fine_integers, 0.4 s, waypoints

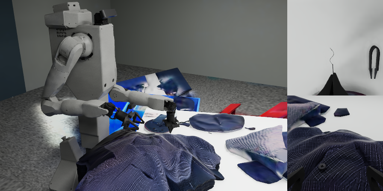R 453 -256 289, 94 -1 -33, 0 -100 1, 89. L 535 158 57, 1 0 -100, -77 -64 -1, 0. Camera 962 -1594 994, -32 88 -34, 94 34 0
45345,-25579,28853,25512,25,18160,8934,53523,15762,5740,-28457,13252,-238,44

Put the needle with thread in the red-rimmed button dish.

45345,-25579,28853,25512,25,18160,8934,42436,26844,5198,-28205,13770,10,0
